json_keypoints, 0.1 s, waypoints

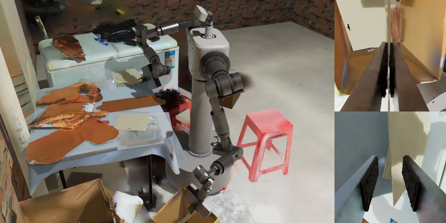R 401 -256 44, 52 -65 -56, 35 -43 83, 27. L 174 633 -291, 19 -24 -95, 60 -74 30, 1. Camera 408 1623 1056, -8 -82 -56, -99 10 0
{"right": {"points": [338.5, -178.3, 111.3, 393.0, -245.8, 25.1, 409.3, -265.9, 63.8]}, "left": {"points": [151.0, 661.2, -176.7, 180.1, 624.8, -287.8, 167.4, 640.6, -294.3]}}

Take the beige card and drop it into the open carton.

{"right": {"points": [338.5, -177.0, 113.1, 393.3, -244.1, 27.0, 409.6, -263.9, 65.1]}, "left": {"points": [154.0, 658.4, -179.6, 192.9, 609.7, -285.8, 159.5, 651.0, -302.5]}}
